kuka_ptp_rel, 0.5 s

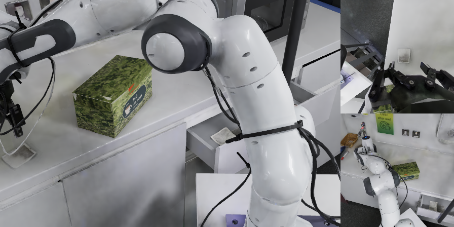R joints -18 28 1 -87 -1 114 113, 200 661 99, -1 -1 -100, 64 77 -1, 87. Camera -651 217 784, 81 2 -59, 3 -100 0

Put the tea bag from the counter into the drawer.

PTP_REL {A1 0.02, A2 2.63, A3 -0.34, A4 -3.11, A5 0.10, A6 5.76, A7 -0.30}
GRIP(87.5)
